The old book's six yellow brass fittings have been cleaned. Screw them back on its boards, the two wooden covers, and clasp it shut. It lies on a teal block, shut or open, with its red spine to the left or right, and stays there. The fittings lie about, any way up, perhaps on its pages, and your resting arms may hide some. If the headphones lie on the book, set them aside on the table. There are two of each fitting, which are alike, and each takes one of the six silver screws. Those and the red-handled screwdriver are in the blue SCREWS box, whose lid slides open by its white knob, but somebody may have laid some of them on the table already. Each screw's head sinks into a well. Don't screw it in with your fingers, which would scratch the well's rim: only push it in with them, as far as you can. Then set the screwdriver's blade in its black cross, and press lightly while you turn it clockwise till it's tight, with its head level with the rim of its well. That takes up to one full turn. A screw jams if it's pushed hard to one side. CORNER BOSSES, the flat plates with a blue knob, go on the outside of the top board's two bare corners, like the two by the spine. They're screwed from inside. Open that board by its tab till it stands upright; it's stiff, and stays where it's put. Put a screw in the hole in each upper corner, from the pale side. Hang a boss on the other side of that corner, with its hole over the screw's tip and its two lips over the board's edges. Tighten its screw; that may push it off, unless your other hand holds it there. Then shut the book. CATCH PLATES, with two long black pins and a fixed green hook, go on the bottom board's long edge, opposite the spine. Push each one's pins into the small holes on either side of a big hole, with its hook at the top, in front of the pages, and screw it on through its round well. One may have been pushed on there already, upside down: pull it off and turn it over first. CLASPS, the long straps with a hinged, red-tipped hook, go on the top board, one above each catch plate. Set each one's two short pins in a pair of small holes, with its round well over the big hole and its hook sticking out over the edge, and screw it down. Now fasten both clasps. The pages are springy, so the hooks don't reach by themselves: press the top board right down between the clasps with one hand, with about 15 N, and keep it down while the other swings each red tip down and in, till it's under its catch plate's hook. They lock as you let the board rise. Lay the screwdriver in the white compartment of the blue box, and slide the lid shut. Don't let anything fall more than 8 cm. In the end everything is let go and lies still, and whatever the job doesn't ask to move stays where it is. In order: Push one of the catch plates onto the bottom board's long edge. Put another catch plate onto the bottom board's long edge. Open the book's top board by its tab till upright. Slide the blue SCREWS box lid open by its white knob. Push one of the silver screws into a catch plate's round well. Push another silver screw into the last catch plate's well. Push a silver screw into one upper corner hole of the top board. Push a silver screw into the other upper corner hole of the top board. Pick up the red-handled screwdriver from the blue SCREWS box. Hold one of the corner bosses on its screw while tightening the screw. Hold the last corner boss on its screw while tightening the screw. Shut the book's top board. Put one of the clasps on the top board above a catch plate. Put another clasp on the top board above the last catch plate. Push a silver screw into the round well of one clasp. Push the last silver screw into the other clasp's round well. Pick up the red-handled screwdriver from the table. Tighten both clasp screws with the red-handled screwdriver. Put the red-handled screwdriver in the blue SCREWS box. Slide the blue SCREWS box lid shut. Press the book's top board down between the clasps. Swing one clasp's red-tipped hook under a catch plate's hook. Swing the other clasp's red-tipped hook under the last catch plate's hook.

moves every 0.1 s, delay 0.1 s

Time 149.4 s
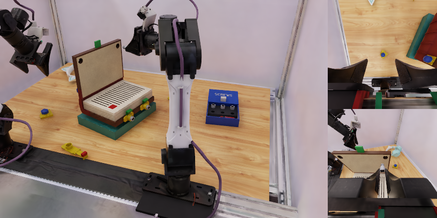C531 R465587510416502554554499584016 L381612504518582555595500468089

R495506516502504503490
R495507518502504502490
R494505518502504501490
R496504517502504501490
R498501516503504501490
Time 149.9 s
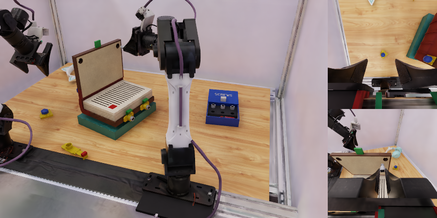C531 R464589511416502555555500584016 L381612504518582555595500468089

R499500514503504501490
R500501514503503501490
R499501513503503501490
R499501513503503501490
R499501511502503501490
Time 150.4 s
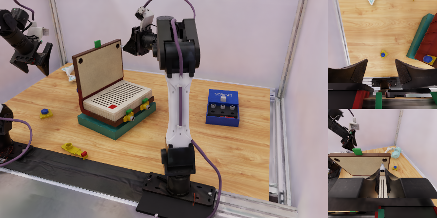C531 R463589513417501556556500583016 L381612504518582555595500468089

R500499508502502501490
R500496504
R501495502
R500497500
hold
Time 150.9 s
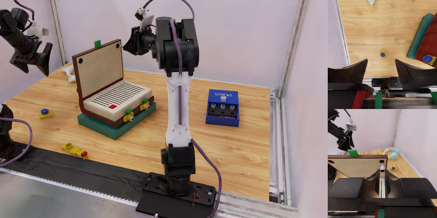C531 R463589515418499557557498582016 L381612504518582555595500468089

hold
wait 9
R498501500
R495501501500500501490
R493501502
R492501503
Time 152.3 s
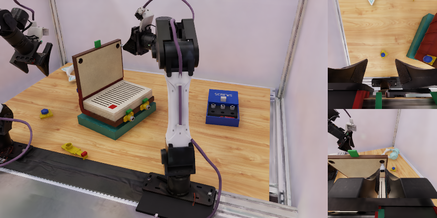C531 R462589515418499557557499582016 L381612504518582555595500468089

R492502506
R493501508
R493501508500502500490
R493500508
R493499508
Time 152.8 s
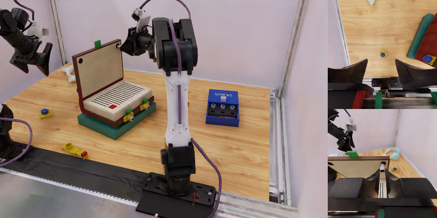C531 R459589516418500557557500582016 L381612504518582555595500468089

R494500508501501500490
R496501507
R496501506
R497500504
R499499503
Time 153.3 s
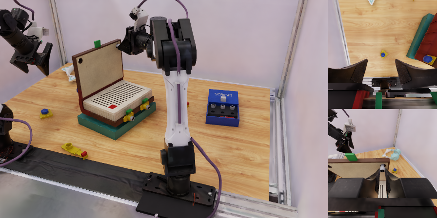C531 R458589518418500557557500582016 L381612504518582555595500468089

R499499503
R499500503
R499500502
hold
hold
hold
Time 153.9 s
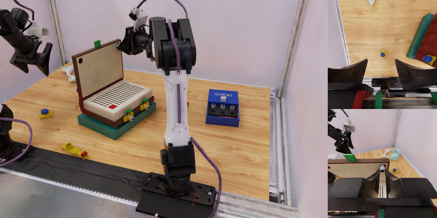C531 R458590518418500558558500582016 L381612504518582555595500468089

hold
hold
hold
hold
hold
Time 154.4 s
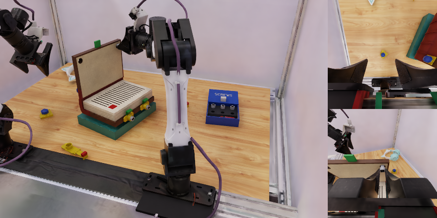C531 R458589518418499558558499582016 L381612504518582555595500468089

hold
R500501500
R499501501
R498501501
R498501501
R498500502
R499499502
R499498502
R499498502
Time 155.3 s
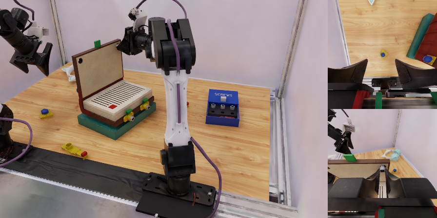C531 R457590518418499557557499582016 L381612504518582555595500468089

R499498502
R499498503
R498499503
R498499503
R498499502
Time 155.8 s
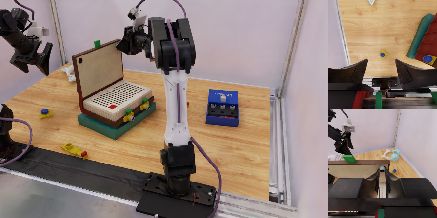C531 R456590519418499557557499582016 L381612504518582555595500468089

R497498502
R497498502
R497498502
R498499501
hold
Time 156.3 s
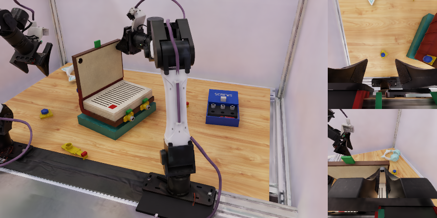C531 R456590520418499558558499582016 L381612504518582555595500468089

hold
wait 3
R499499500501500500514
R500499500501500500509
R500499500501500500508
R498499498
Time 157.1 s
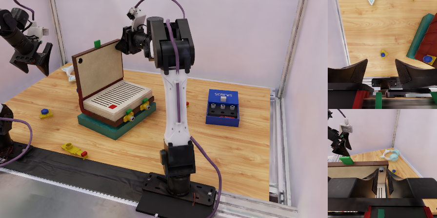C531 R456590520419499559559499581025 L381612504518582555595500468089

R498499498
R499499498
R505500495
R511501491
R514501489
R516502487
R520499484
R527494482
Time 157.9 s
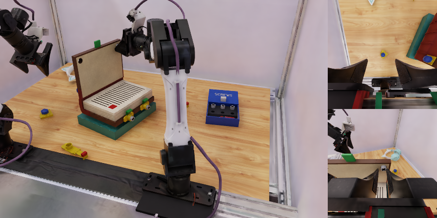C531 R456591519418499557557499582025 L381612504518582555595500468089

R538498483495505499500
R546505485490508496500
R545512488487509495500
R548518489483511494500
R550522489481512493500
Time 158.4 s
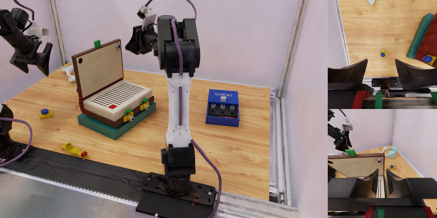C531 R468589515421503562562500579025 L381612504518582555595500468089

R543521490483511494500
R546520490482512493500
R547518490482512493500
R541514491484511494500
R544517490483512493500
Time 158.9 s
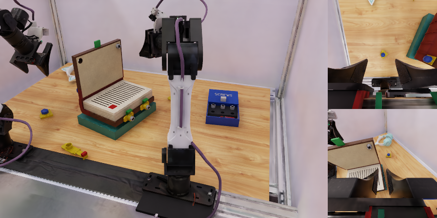C531 R482595514430521568571510570025 L381612504518582555595500468089

R545521489481512493500
R540519490483511494500
R546521490482512493500
R548526489479513493500
R540525489481511494500
